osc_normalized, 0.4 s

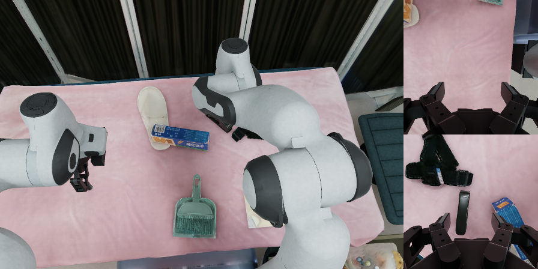R 580 -151 147, -2 1 -100, -77 64 2, 64. L 321 245 286, -5 -2 -100, -100 -1 5, 85. Camera -18 -43 1181, 44 -2 -90, -4 -100 1

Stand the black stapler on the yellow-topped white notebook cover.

[0.070, 0.028, -0.082, -0.008, -0.006, -0.062, -0.50, 0.000, 0.000, 0.000, 0.000, 0.000, 0.000, -1.00]
